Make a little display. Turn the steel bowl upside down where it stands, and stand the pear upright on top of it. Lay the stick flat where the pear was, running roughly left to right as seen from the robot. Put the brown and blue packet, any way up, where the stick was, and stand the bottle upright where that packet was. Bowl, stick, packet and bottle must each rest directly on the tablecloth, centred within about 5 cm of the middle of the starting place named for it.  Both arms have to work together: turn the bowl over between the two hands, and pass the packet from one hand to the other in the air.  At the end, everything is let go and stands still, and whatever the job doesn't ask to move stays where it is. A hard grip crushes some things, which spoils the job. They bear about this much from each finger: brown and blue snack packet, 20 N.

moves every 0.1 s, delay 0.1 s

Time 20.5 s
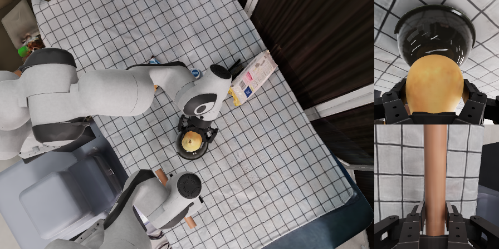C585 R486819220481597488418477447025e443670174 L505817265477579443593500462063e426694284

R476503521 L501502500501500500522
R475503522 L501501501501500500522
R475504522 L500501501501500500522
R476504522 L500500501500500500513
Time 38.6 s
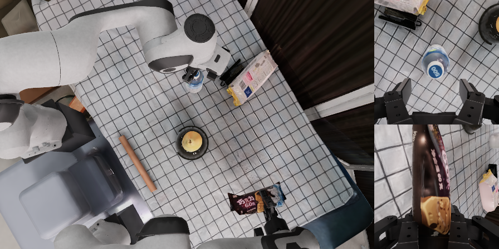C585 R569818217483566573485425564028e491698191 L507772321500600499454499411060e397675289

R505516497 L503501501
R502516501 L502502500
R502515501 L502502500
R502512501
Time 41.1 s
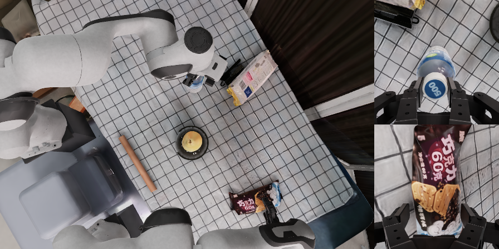C585 R573830205488582556482443580065e492701194 L507790321500600500453500412029e402677291

R502486485497500500500 L499497500500500500472
R502473484 L499486500500500500472
R501467485498500500500 L499474500
R500461486 L495470500
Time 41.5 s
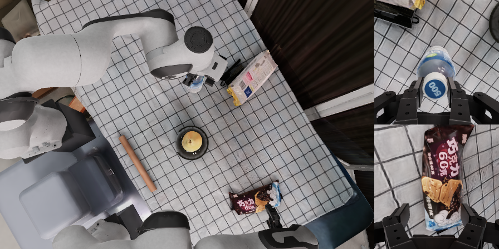C585 R574825200489584554482445582065e490699193 L507789321500600500453500412029e402677291

R500458486 L490475500
R500458487 L475490501
R500459486 L464496502
R501461488 L450498502
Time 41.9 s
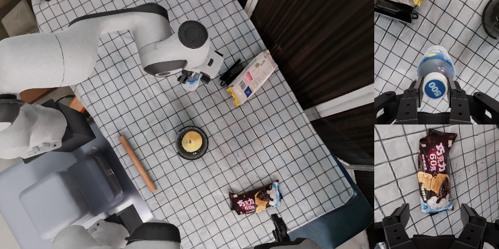C585 R576807195490584553481446582065e484691189 L503781321500600500453500412029e396675289

R501461488 L445497502
R500467489 L442497502
R499473491 L442497502
R499487495 L448497502
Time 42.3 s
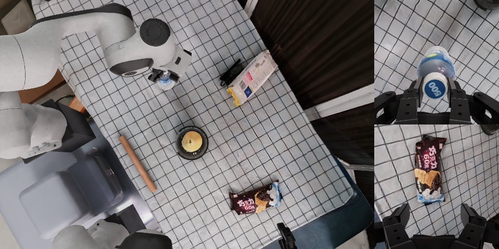C585 R576790190490584553481446582065e479686184 L478781323499600500454500411029e376670284

R500494498 L454497502
L469499502
L480501502
L494510501
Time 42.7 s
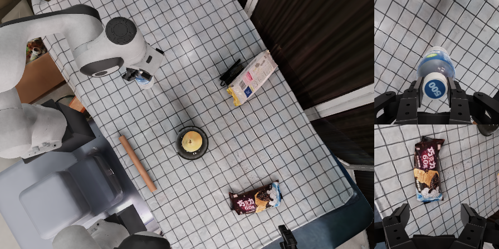C585 R577788189489584553481446582065e478685184 L462781323500600500454500411029e362669279

L499517501
L501519501
L501515501
L501507501
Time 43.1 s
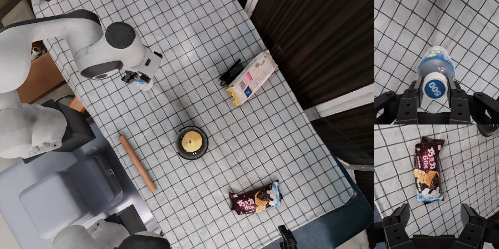C585 R576787189489584552482447582065e478685184 L460788323500600500453500412029e364669280

L500504501
hold
L500500501
L500500501500500500532
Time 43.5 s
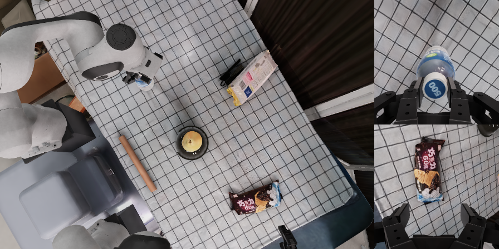C585 R576787189489585552482447582065e478685184 L460790323500600500453500412029e365669281

L500500501500500500532
L500500501500500500532
L499500500500500500524
L499500500500500500515
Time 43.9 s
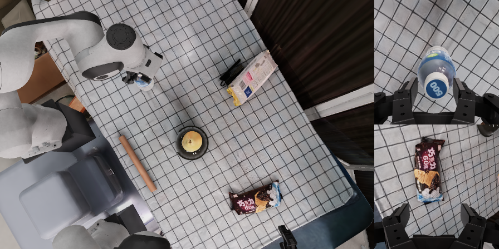C585 R576787189489585552482447583065e478685184 L460790323500600500453500412049e365669281

L499500500500500500507
hold
hold
hold
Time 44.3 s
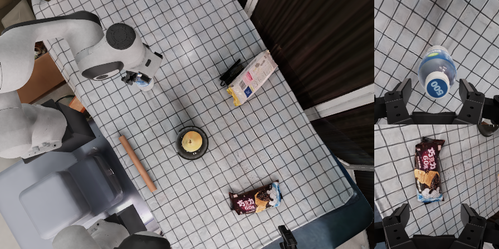C585 R576787189489585552482447583065e478685184 L460790323500600500453500412060e365669281

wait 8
L500495500
L500490500
L500476500
L500466500
L496465509
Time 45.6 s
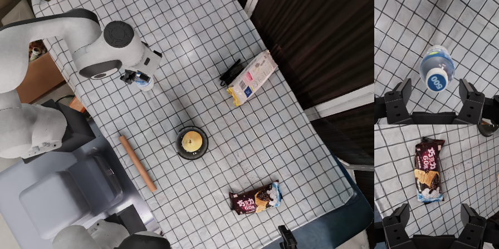C585 R576787189489585552482447583065e478685184 L460784323501600501453501412060e362669279

L492471518
L487477529
L486477533
L489482525
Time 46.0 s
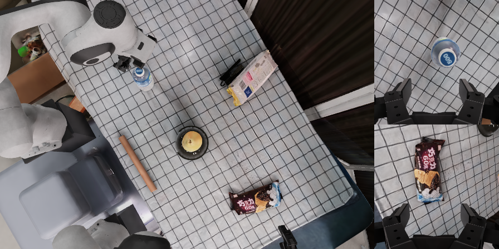C585 R576787189489585552482447583065e478685184 L457771332501600500454501411060e356670277

L494489516
L498497505
L499500502
L499501501
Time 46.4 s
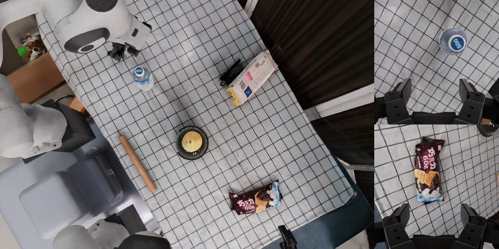C585 R576787189489585552482447583065e478685184 L454767337501600500453501412060e355670277

hold
hold
hold
hold
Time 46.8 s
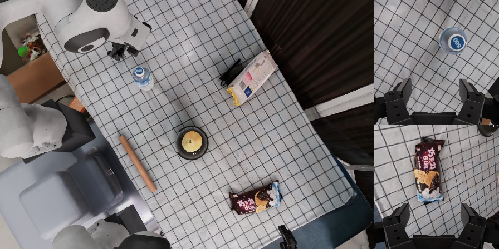C585 R576787189489585552482447583065e478685184 L454767337500600500453500412060e355670277

hold
hold
hold
hold
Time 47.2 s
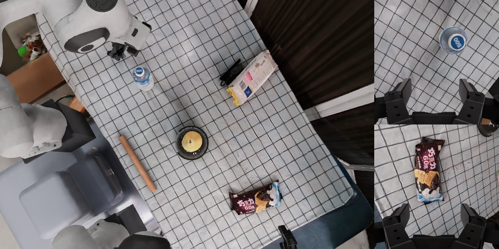C585 R576787189489585552482447583065e478685184 L454767337500600500453500412060e355670277

hold
hold
hold
hold
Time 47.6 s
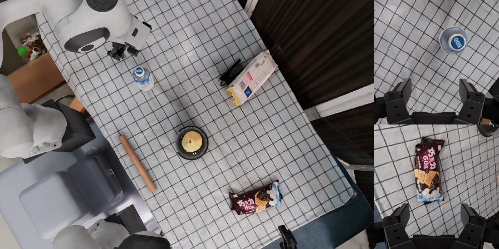C585 R576787189489585552482447583065e478685184 L454767337500600500453500412060e355670277

done
